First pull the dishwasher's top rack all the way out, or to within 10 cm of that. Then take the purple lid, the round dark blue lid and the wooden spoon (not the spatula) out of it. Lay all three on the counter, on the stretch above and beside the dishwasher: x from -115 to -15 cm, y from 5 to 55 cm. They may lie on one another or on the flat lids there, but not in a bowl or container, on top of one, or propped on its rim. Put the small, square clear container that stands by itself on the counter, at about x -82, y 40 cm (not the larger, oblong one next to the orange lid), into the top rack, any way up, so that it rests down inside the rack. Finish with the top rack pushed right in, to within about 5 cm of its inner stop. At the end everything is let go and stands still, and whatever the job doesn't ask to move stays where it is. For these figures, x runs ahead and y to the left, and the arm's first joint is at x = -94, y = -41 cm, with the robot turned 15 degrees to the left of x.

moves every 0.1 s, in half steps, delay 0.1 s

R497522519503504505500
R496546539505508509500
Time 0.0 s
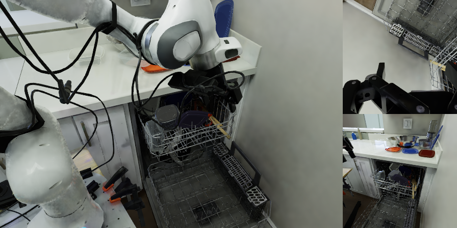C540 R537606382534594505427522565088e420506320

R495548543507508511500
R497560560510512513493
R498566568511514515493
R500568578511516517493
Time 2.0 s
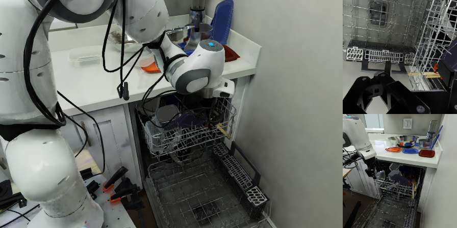C540 R531649416504599517446488583068e456513350

R507552566509508511500
R509556567511510512496
R509560570513510513500
R507566576514512514500
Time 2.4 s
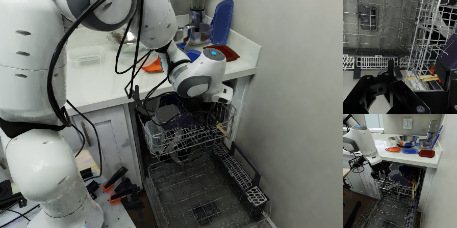C540 R530658424498598520452482586062e462519356

R510552563511508512500
R511558564511510512495
R512560567513510513495
R509566573514512514500
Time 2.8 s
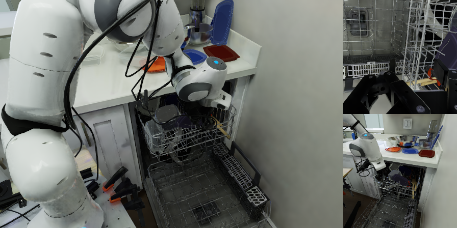C540 R529667432493597523458476587057e469525361

R511552561512510510500
R511560559512508507500
R508568559510506506500
R505560554510506506500
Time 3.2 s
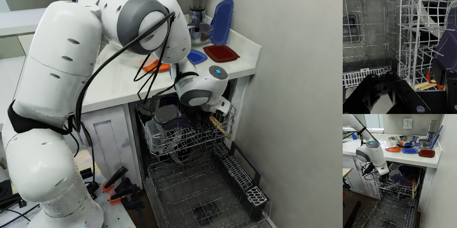C540 R528677439489596527464471588055e475533366

R503570552509504505500
R505578551509502502500
R505564544507502501500
R505560541507502501500
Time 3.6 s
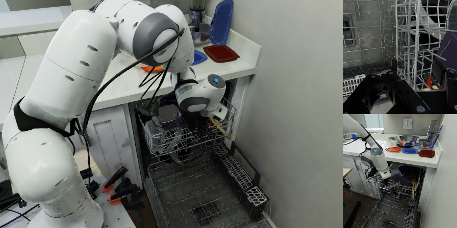C540 R527687443487595528465469589055e479540369

R505552538507500501500
R506540536506500499500
R506534534506500499500
R506530534507500498500
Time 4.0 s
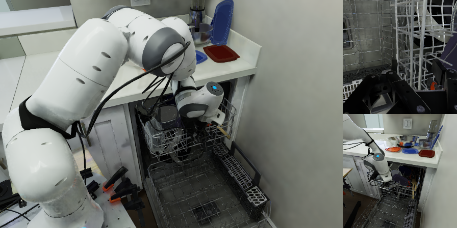C540 R526695446486595528466469589055e483547372

R504528532507500498500
R505520528
R506512524
R507504519504500498460
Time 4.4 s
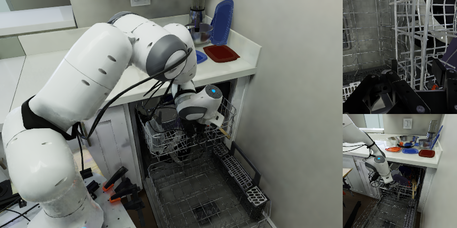C540 R526699447486595529466468589055e484551374

R507498519504500498460
R506496518504500498460
R506498515504500498464
R502502510503500500480
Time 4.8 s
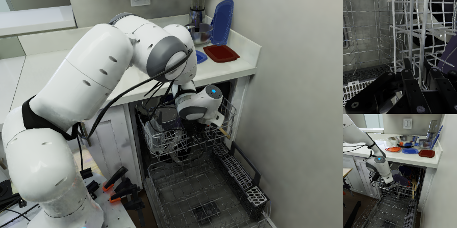C540 R527699449487595530466467588016e484551374

R502504504501500498488
R502504501500500500495
R502504501500500500495
R502504501500500500495
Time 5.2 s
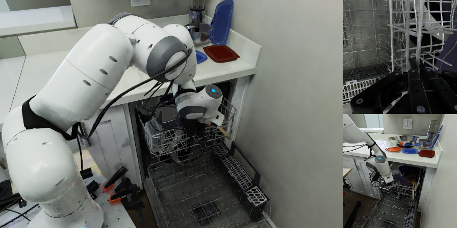C540 R527698450487594531466467588005e484551374

R502504501
R502504501
R502504501
R502504501
R513504472
R523504444
R525504442
R534504416
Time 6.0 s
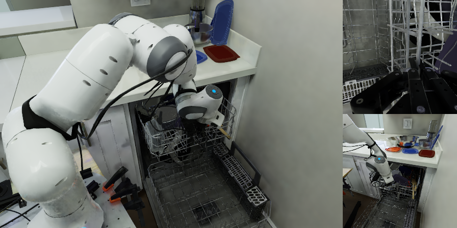C540 R527698449487594531465466587005e484551374

R543504393
R548504381
R552504369
R555504363496504499495
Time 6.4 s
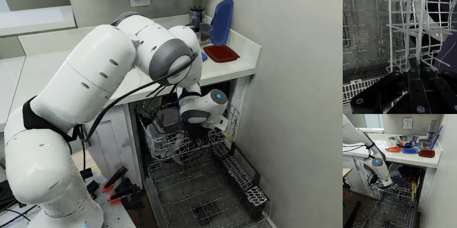C540 R530698442486594532465465587005e487550369

R551504373495504496495
R551504373495504496495
R550504375495504496495
R548504384
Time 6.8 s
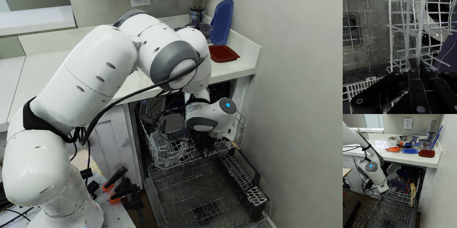C540 R535698428485594532465465587005e490548362

R548504381
R549504379
R547504385
R548504381
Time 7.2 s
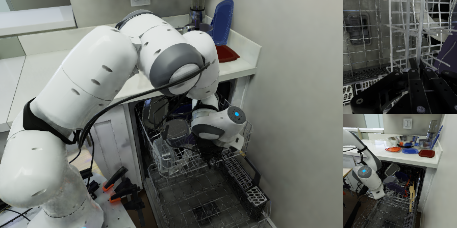C540 R540698416486594532465465587005e493546355

R549504379
R547504385
R548504381495502496495
R549504376494502498495
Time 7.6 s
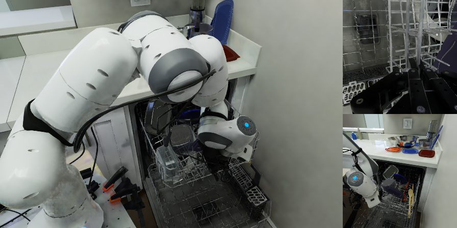C540 R545699404486593533465464587005e495545349

R546504382494502498495
R548504381493502496495
R547504378493502496495
R544504388493500496495
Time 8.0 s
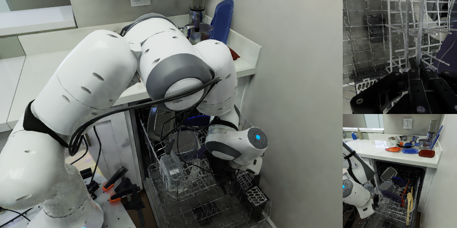C540 R550699391486593534466464587005e496545343

R543504390493500496495
R542502394494500498495
R532502418494500498532
R523502441493500499532
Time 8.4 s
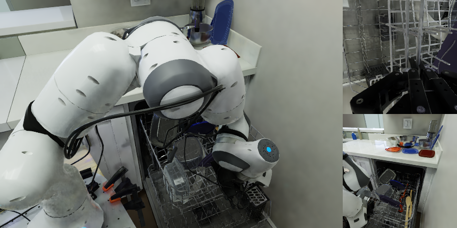C540 R555699379487593533466464587005e497545338

R514502462494500501532
R503502481496498502518
R495502488496496502505
R492500488496496502500
